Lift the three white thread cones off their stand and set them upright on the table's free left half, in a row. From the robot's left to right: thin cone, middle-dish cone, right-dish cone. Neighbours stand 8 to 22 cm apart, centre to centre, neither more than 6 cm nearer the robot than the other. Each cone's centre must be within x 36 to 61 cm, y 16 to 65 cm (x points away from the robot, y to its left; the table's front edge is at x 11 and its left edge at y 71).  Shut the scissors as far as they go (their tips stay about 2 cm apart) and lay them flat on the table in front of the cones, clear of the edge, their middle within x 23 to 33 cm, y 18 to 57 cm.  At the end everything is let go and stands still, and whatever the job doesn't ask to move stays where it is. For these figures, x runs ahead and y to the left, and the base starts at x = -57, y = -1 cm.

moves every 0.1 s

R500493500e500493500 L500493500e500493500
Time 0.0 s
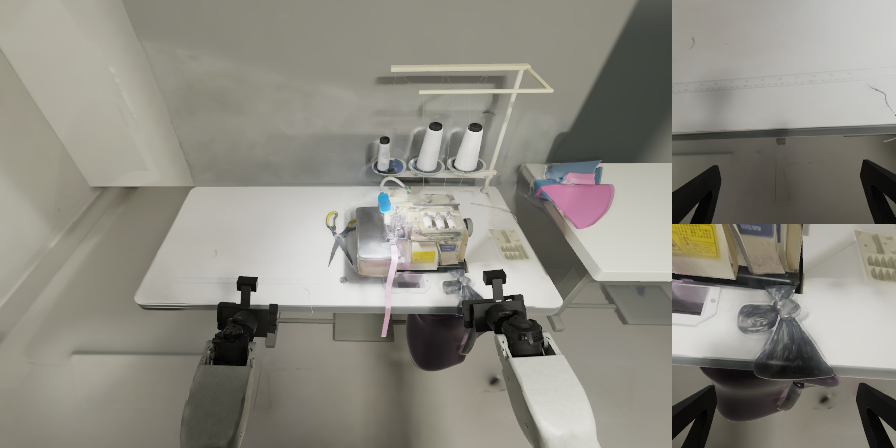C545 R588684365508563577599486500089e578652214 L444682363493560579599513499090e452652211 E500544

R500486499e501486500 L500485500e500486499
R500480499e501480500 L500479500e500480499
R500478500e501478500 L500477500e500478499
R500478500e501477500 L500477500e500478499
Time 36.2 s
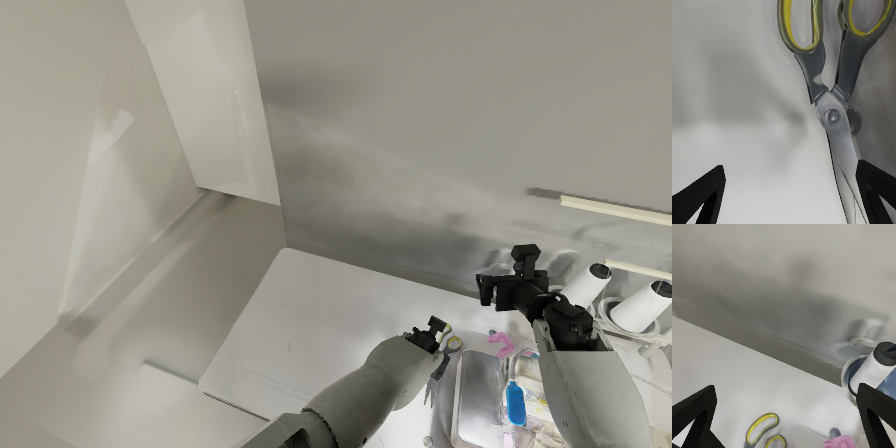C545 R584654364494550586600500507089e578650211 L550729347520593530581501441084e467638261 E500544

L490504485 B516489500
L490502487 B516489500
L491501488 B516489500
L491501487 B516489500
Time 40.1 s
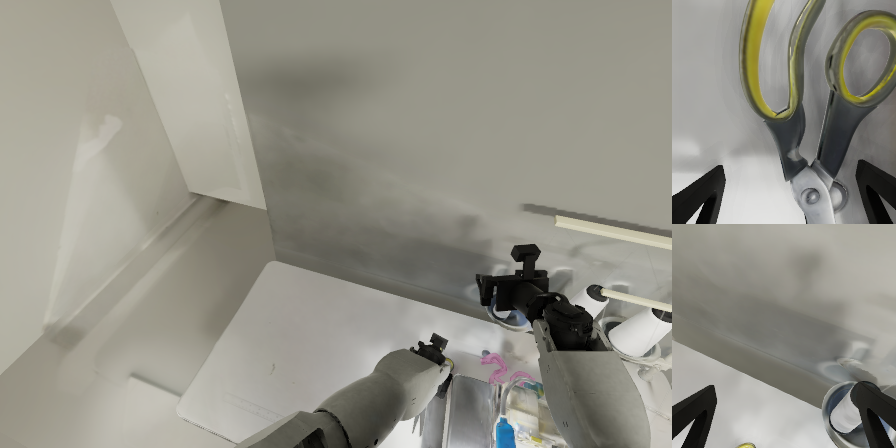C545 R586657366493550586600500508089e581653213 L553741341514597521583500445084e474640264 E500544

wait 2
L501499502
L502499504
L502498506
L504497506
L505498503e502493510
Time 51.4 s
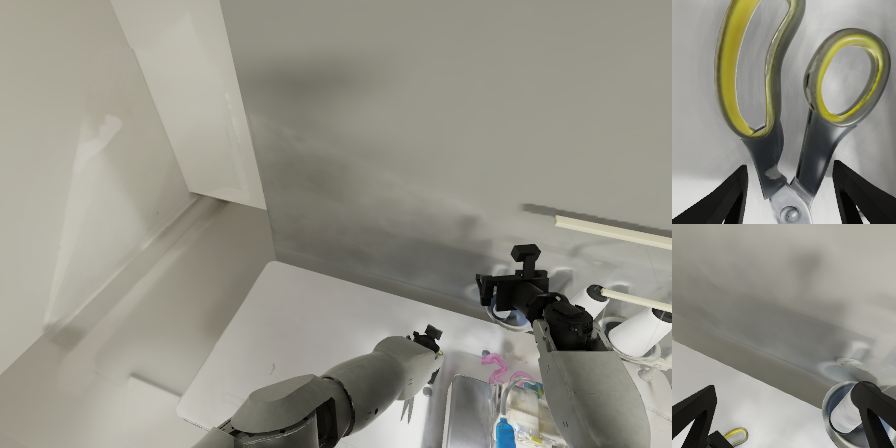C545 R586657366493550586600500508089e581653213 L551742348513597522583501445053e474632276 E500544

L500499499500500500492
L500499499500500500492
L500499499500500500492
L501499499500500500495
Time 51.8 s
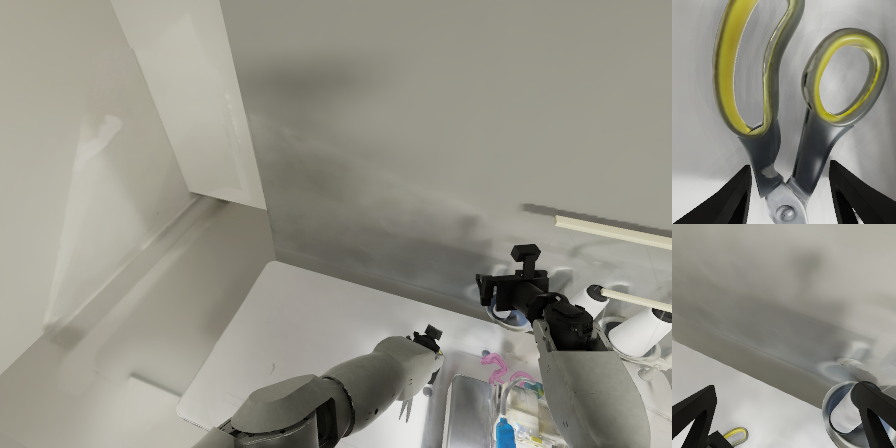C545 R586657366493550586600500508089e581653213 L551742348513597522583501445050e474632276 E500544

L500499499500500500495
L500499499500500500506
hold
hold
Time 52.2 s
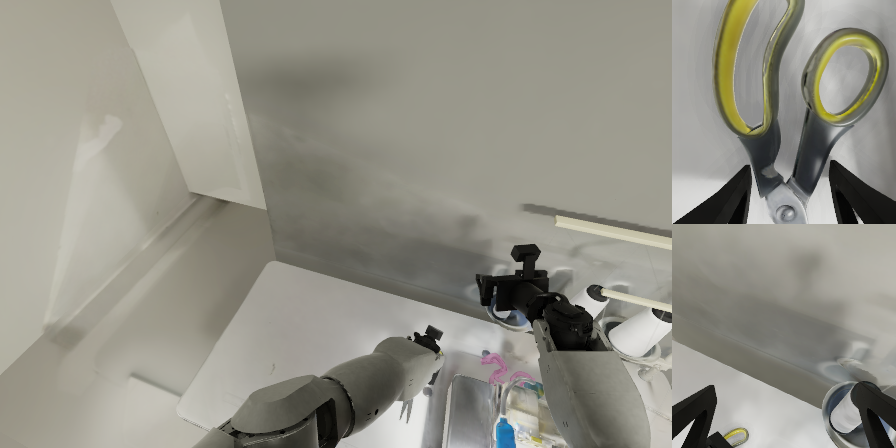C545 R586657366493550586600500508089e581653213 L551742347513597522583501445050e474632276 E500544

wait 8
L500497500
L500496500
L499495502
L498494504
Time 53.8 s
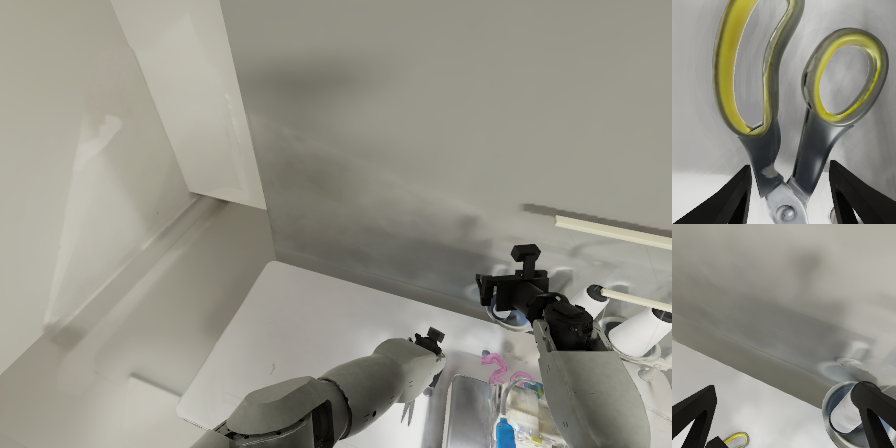C545 R586657366493550586600500508089e581653213 L552742345514597520583500444050e472632276 E500544

L498496506
L498495508
L499495507
L500496504
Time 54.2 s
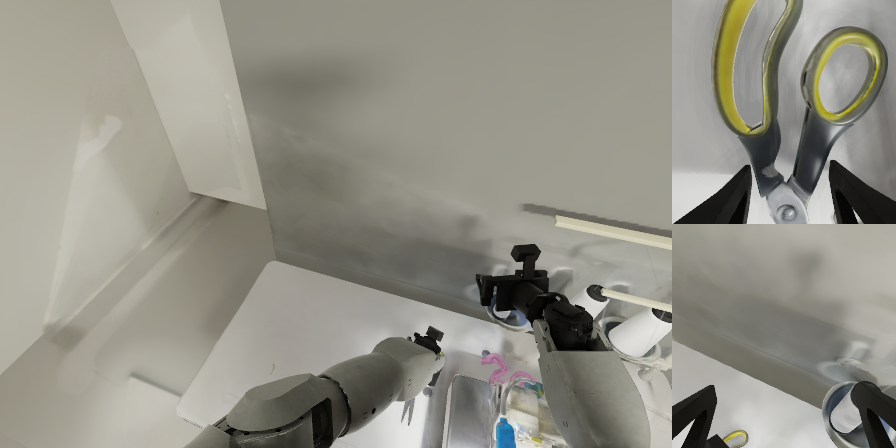C545 R586657366493550586600500508089e581653213 L552742346514597521583500445049e472632276 E500544

L500497501
hold
hold
hold
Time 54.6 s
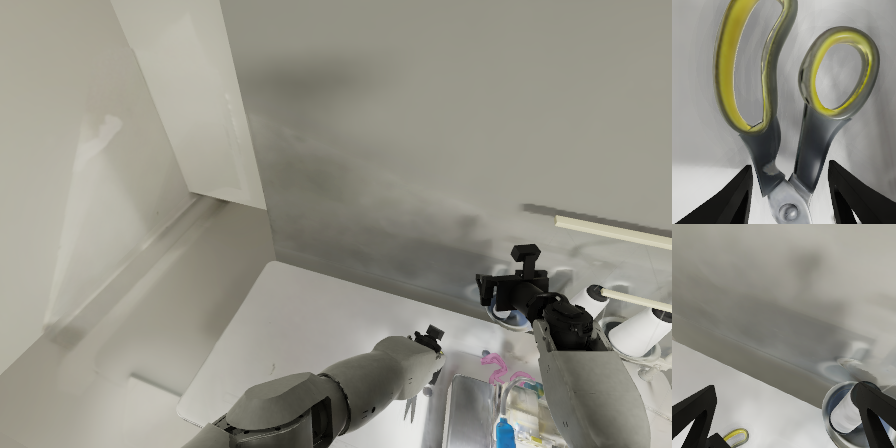C545 R586657366493550586600500508089e581653213 L552741346514597521583500444048e472632277 E500544

hold
L497499499500501500500
L495499498500502500500
L493499498500503500500
L491498498499504500500
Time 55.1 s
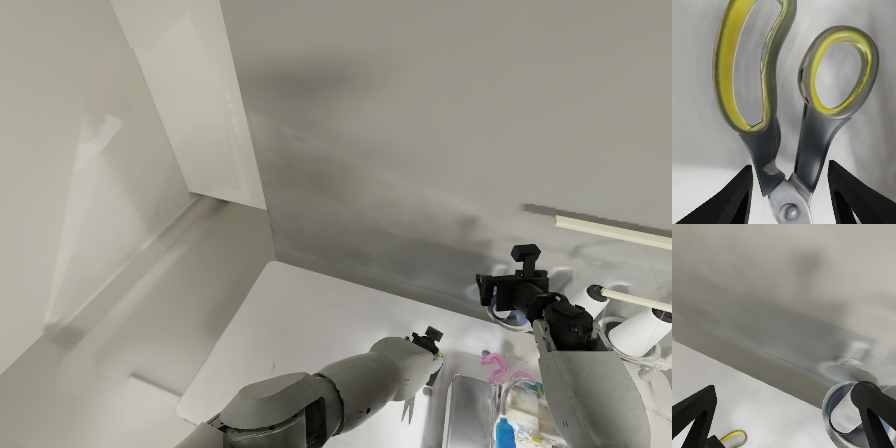C545 R586657366493550586600500508089e581653213 L550741346515597521582500442048e469632277 E500544

L489498498500506500500
L487498498500507500500
L484499497500508500506
L482500496500508501500
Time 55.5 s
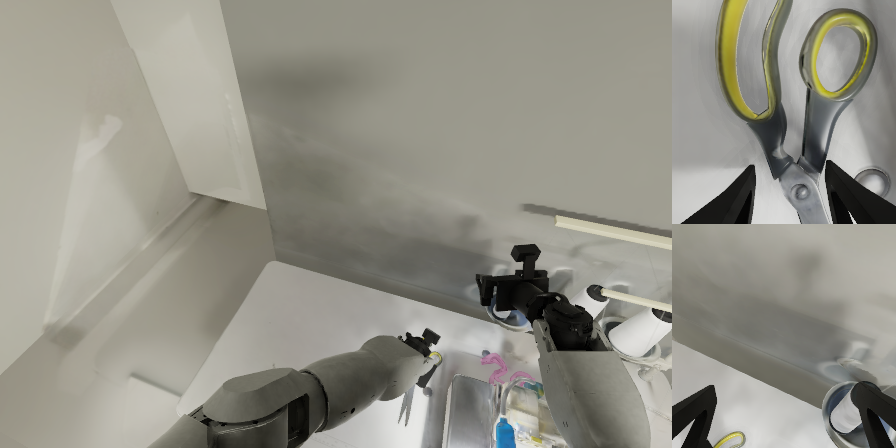C545 R586657366493550586600500508089e581653213 L546740344518596520575500434044e462631279 E500544

L481500496500508501506
L483500496500507501500
L484499496500507501506
L484499495499508500500
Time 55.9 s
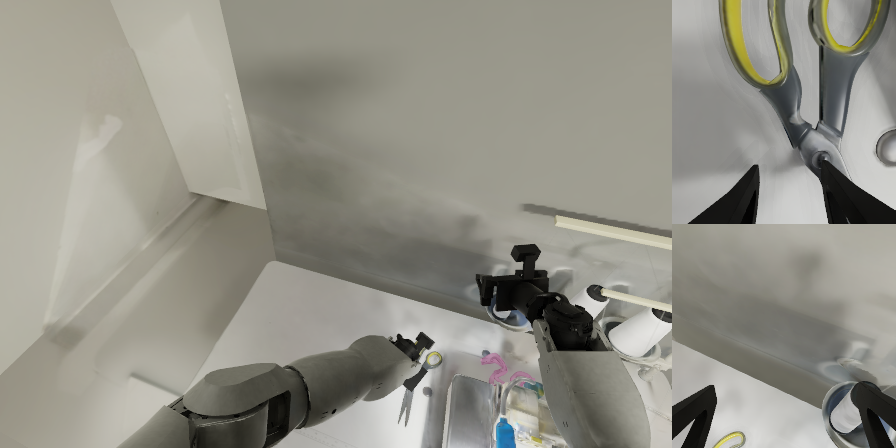C545 R586657366493550586600500508089e581653213 L541741342519597517567500426039e455629281 E500544

L484499495499508500506
L482499498500508501500
L485499499500506501506e485501496
L489499499500505500500e488503493
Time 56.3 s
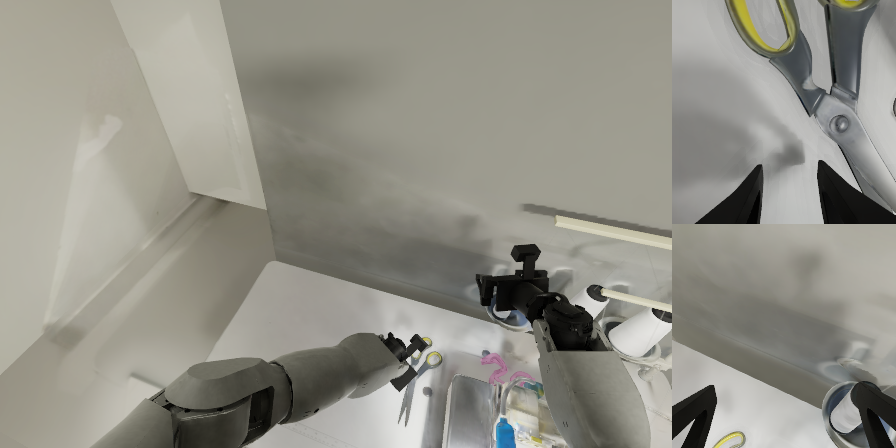C545 R586657366493550586600500508089e581653213 L535739343520596517559501419034e449628283 E500544

L494501495500502500506
L496505489
L499504492
L500502495
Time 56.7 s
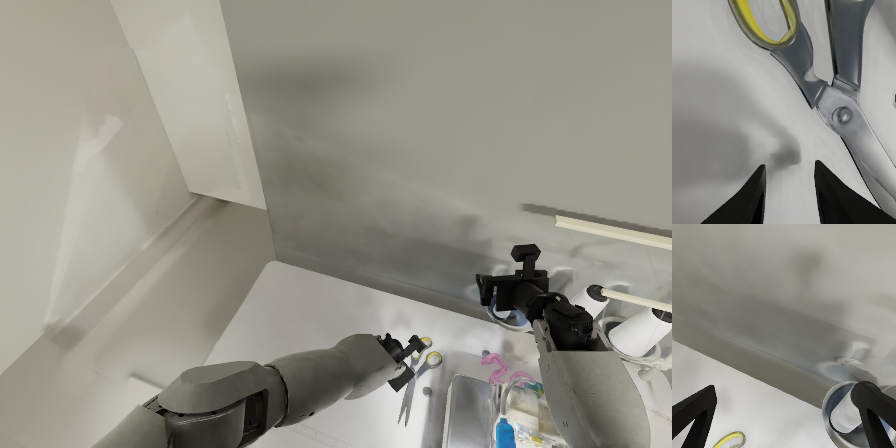C545 R586657366493550586600500508089e581653213 L534740342521596516558501419031e448628281 E500544

L500501497
L500501497
L500500497
L500500498
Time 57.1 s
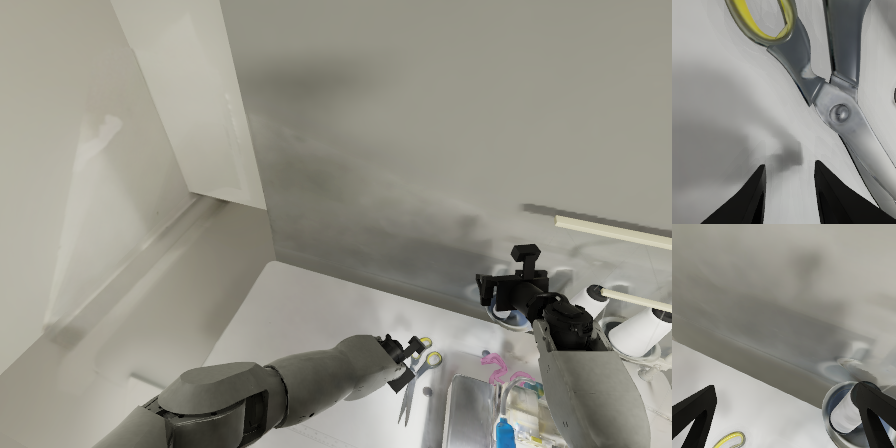C545 R586657366493550586600500508089e581653213 L534740341521597516558501419031e448629281 E500544

hold
hold
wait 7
L503491502
L506483505
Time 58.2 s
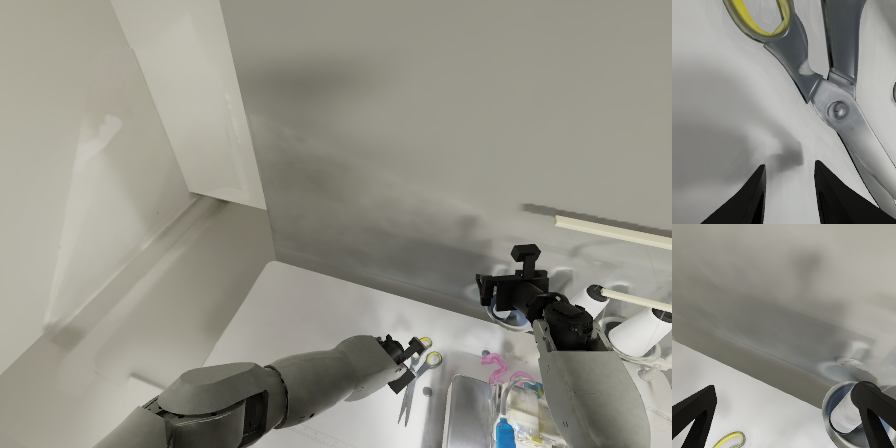C545 R586657366493550586600500508089e581653213 L535740340520597515558501418031e448629281 E500544

L514483512501496498514
L519485521503492496508
L520492523504490497512
L526498517503490496508
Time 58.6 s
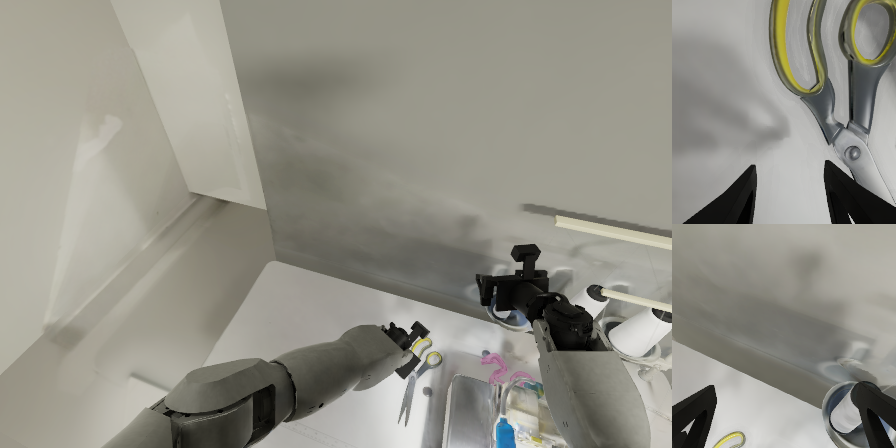C545 R586657366493550586600500508089e581653213 L539735350521595522567502426045e452629281 E500544

L530502512503490495516
L530501512503490495511
L527500516503489496516
L526499518504489496511
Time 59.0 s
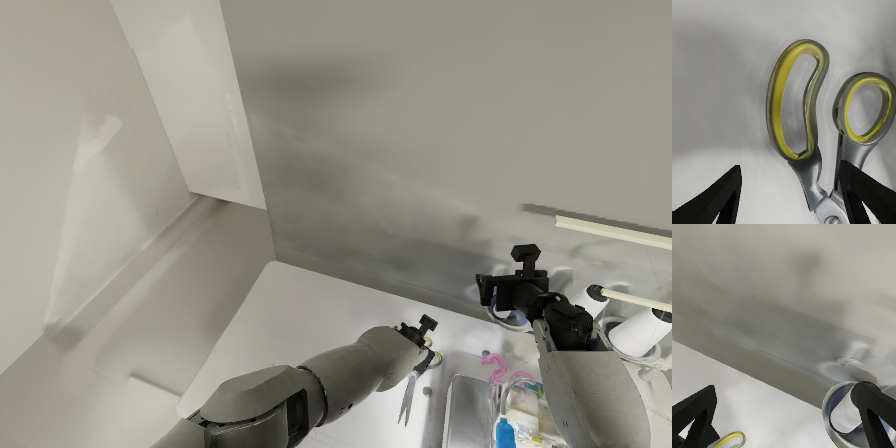C545 R586657366493550586600500508089e581653213 L548736356522593530577501437065e465631279 E500544

L523500514503491497512
L520502508502494497507
L512501504501497498500
L505499501
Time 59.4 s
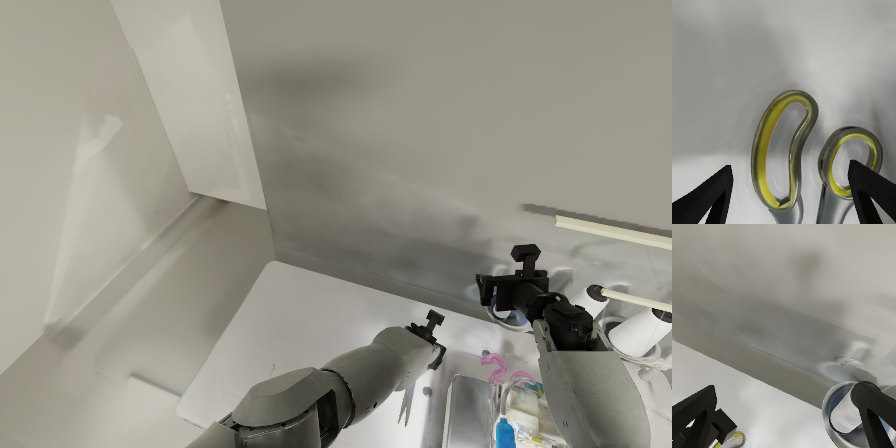C545 R586657366493550586600500508089e581653213 L555737359523591534582501442074e475631278 E500544

L501497501
L499498501
L499498501
L499498502
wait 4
L500502500
L501505501
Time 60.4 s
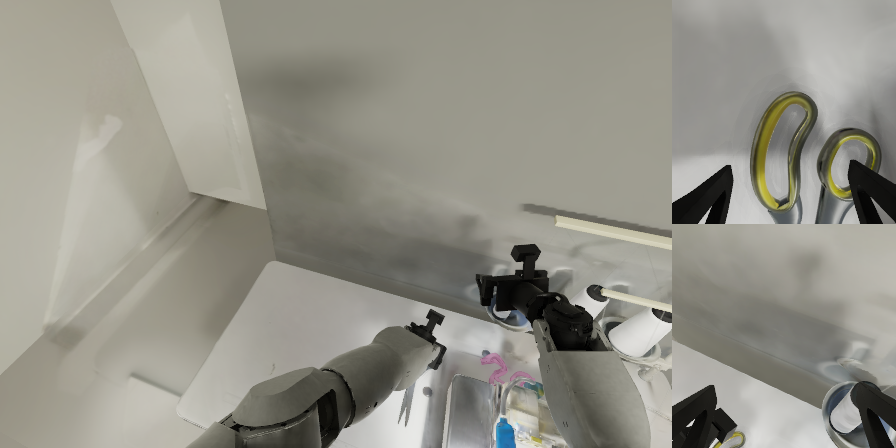C545 R586657366493550586600500508089e581653213 L554738359523591534582500443074e475631278 E500544

L501505500
L504502499
L507500497
L506500498
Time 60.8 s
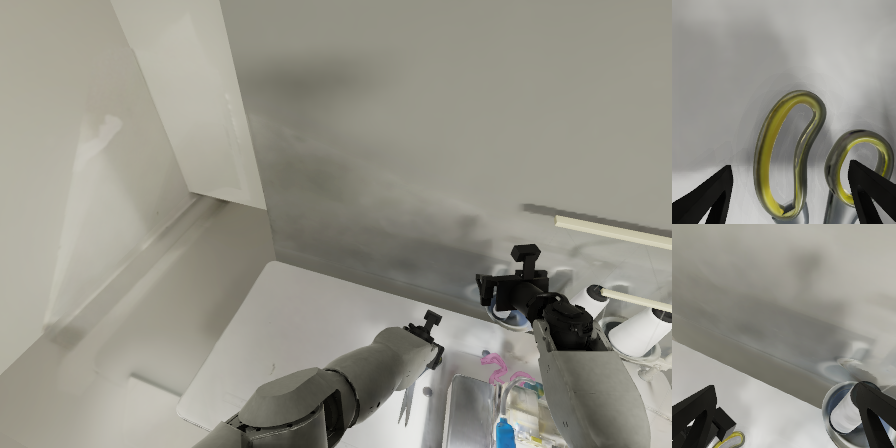C545 R586657366493550586600500508089e581653213 L554739360523591534583500444074e477630277 E500544

L503501499
L502502499
L503500498
L503499498
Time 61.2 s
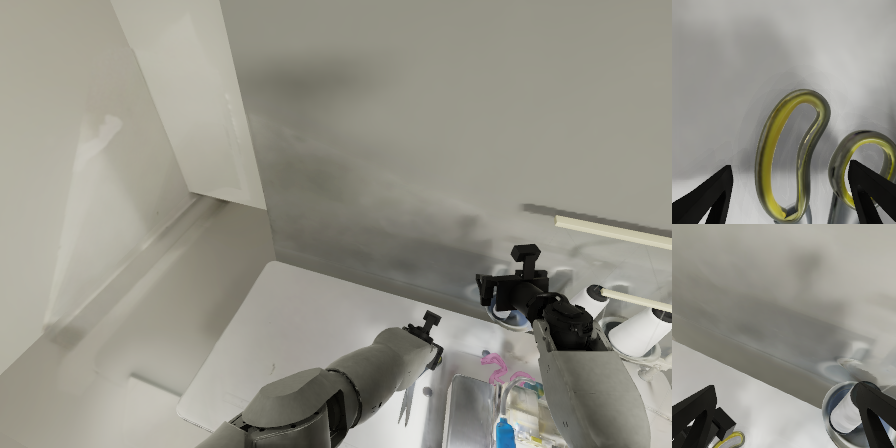C545 R586657366493550586600500508089e581653213 L554740360523591534583500444074e478630277 E500544

L503499499
L502499499
L503498498
L502499499
L501499499
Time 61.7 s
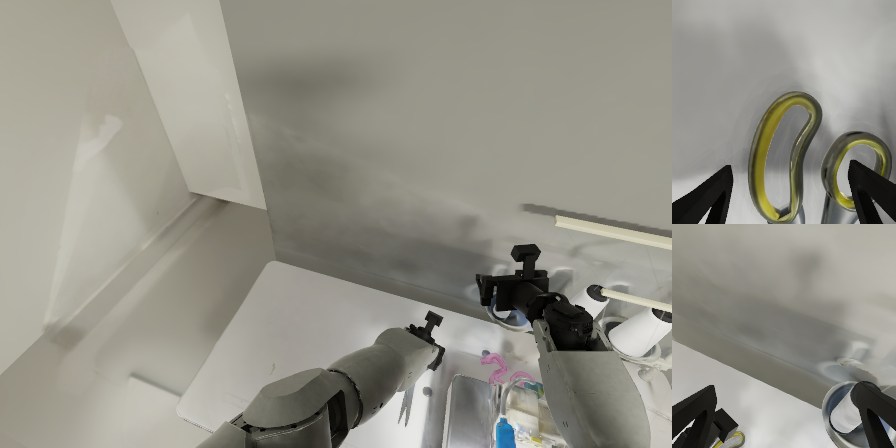C545 R586657366493550586600500508089e581653213 L555740359523591534582500443074e478630277 E500544

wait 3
L500500500
L500501500
hold
L502500499
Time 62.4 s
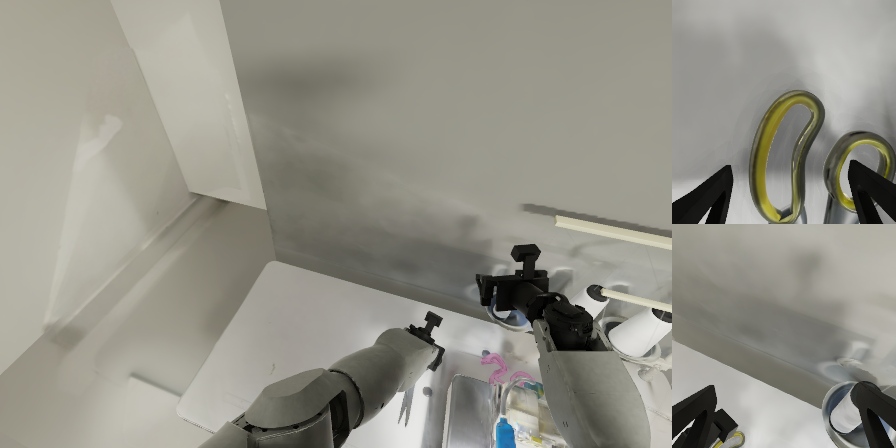C545 R586657366493550586600500508089e581653213 L555741359523591534582500443074e479630277 E500544

L502500499
L502500499
L502500499
L502499500
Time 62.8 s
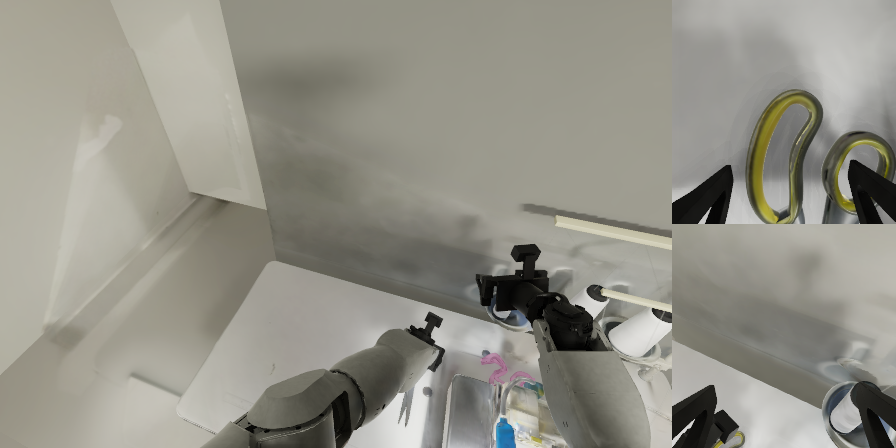C545 R586657366493550586600500508089e581653213 L555741359523591534582500443074e480630277 E500544

L502498500
L501498500
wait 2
L500500500
hold
L501501500
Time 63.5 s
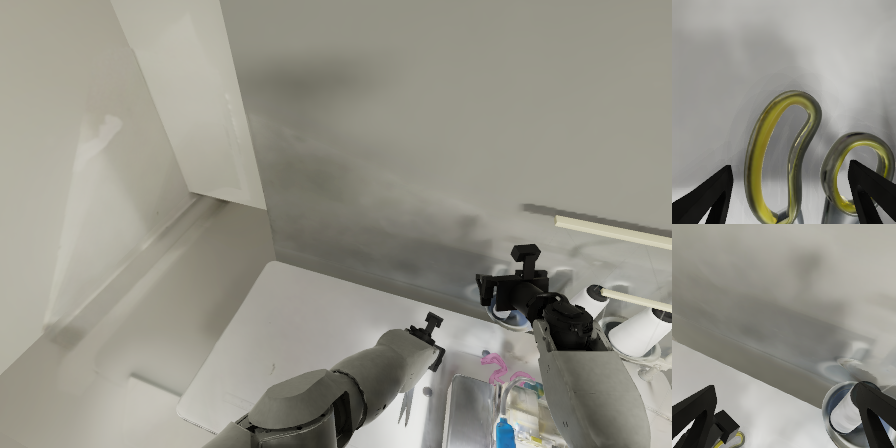C545 R586657366493550586600500508089e581653213 L555741359523591534582500443074e480630277 E500544

L501501500
L501500500500500501495
L501499500500500500495
L500499500500500500492
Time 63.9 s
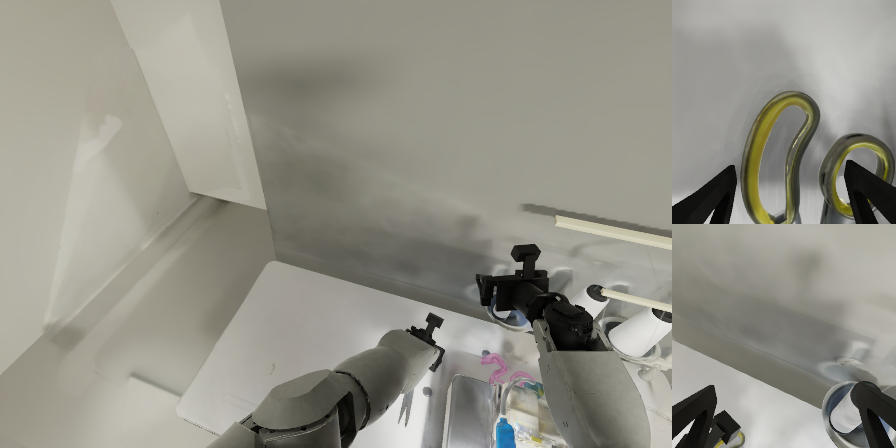C545 R586657366493550586600500508089e581653213 L555742359523591534582500443068e482630276 E500544

L499499500500500500492
L499499500500500500492
L499499501500500500492
L499499500500500500492
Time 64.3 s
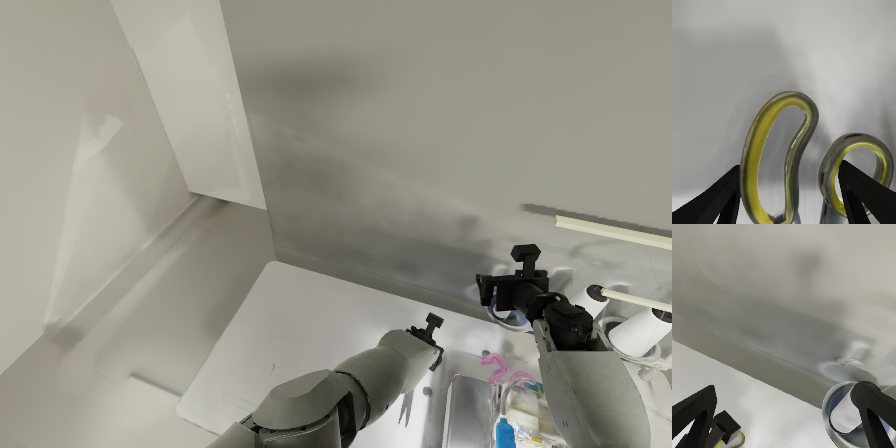C545 R586657366493550586600500508089e581653213 L556742359523591534582500443062e482630276 E500544

L500499500500500500495
L500499500500500500506
hold
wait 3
L498498498500501500500
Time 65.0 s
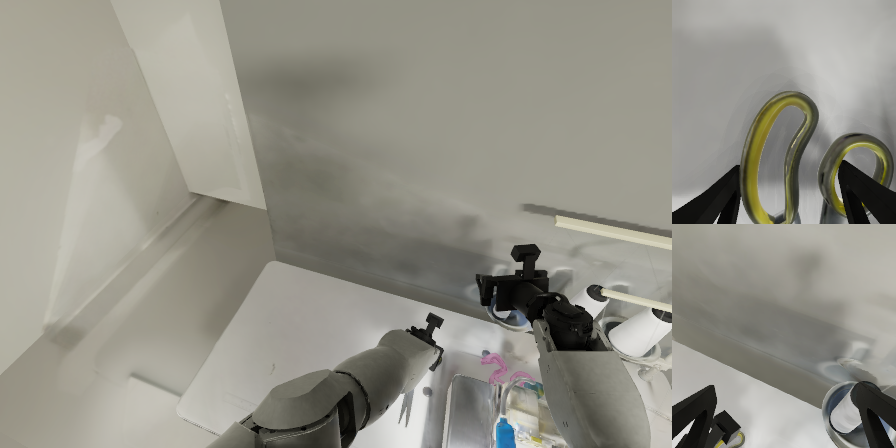C545 R586657366493550586600500508089e581653213 L556742359523591534582500443061e481630276 E500544

L496497497500503500500
L494497496500504500500
L488498498500504501500
L485498497500506501500
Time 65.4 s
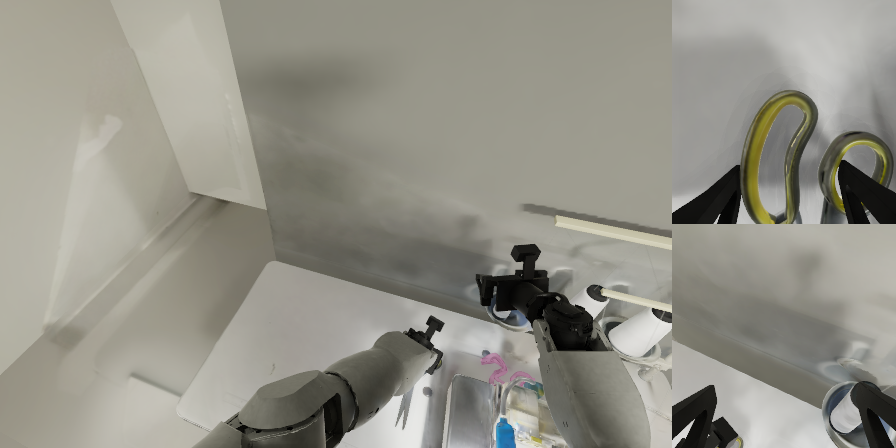C545 R586657366493550586600500508089e581653213 L554742356525591532578500438061e475631277 E500544

L485498495500508500500
L484497495500509500500
L481497497501508501500
L480497497501508501500
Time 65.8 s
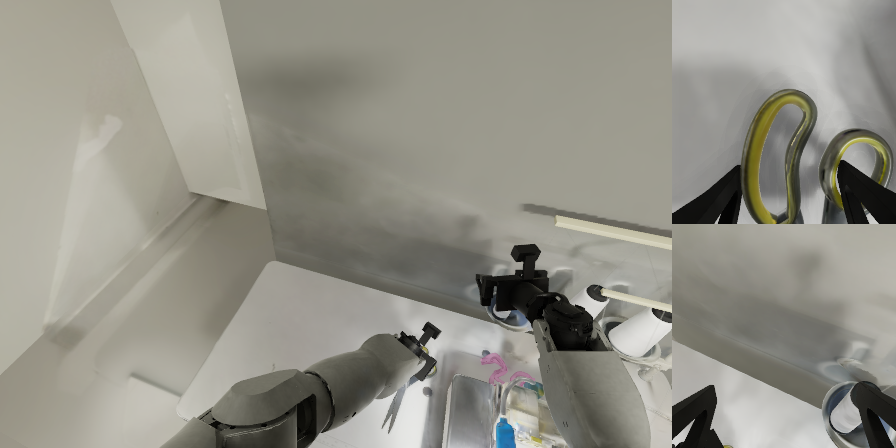C545 R586657366493550586600500508089e581653213 L550742352530591528570500428060e465631278 E500544

L481497496500509500500
L482497496500509500500
L482497497501508501500
L482497497501508501500e479500498
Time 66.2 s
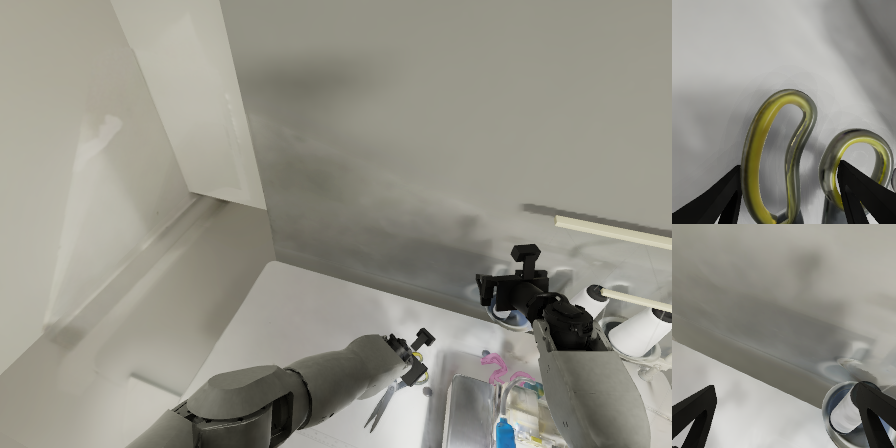C545 R586657366493550586600500508089e581653213 L544742349533591524559500419060e456630280 E500544

L483497496501509501500e480501497
L485498496500506500500
L488500494499505500500
L495498499
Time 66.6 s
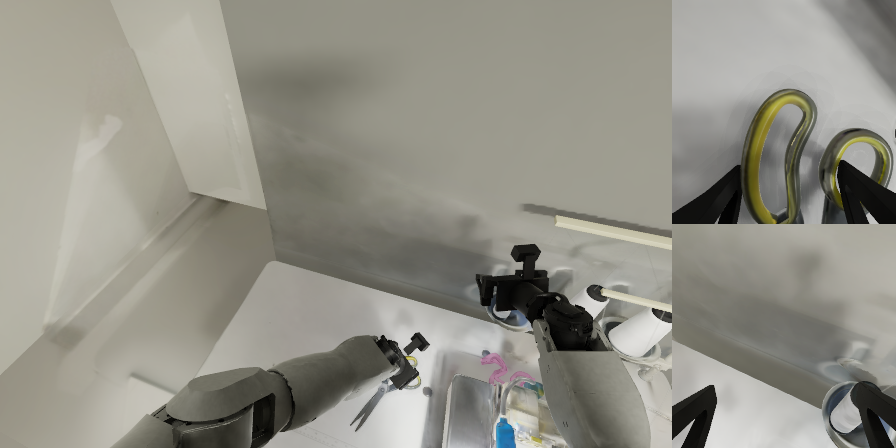C545 R586657366493550586600500508089e581653213 L540742346535591521552499414060e451630279 E500544

L497498502
L498498503
L498497503
L498497503
L498498503
L499498503
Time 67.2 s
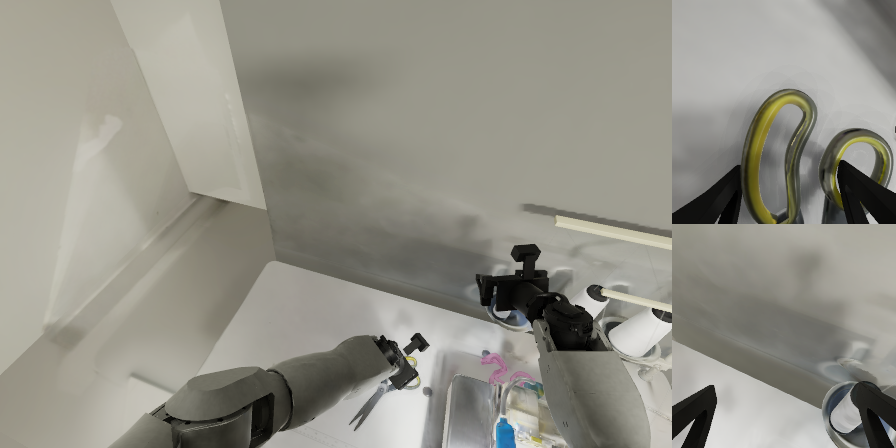C545 R586657366493550586600500508089e581653213 L539742346535591521551500414060e450630280 E500544

L500497502
L501497501
L500498501
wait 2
R506507498 L497498498500502500500
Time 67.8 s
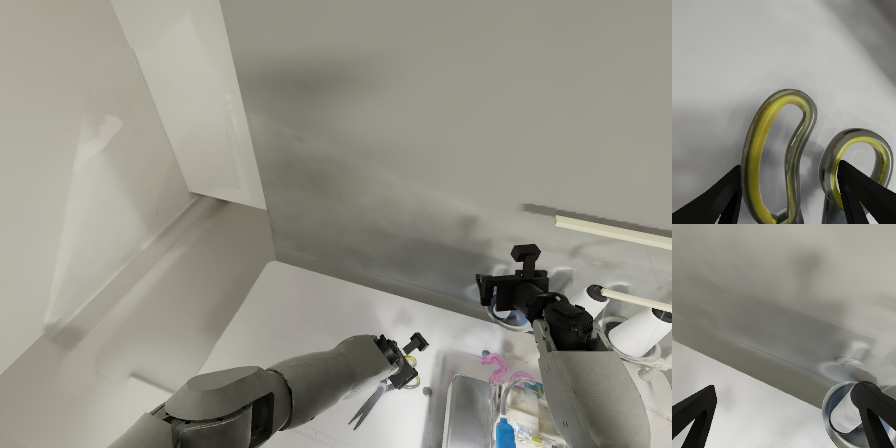C545 R586657366493550587600500508089e581653212 L539742346535591521551500414060e450630280 E500544

R511515496501501500500 L494498496500505500500
R521527493502502500490 L488498493500508500500
R527538489502503500490 L484498493500510500500e481499496
R534545488501503501490 L481498492500511500500e480500495
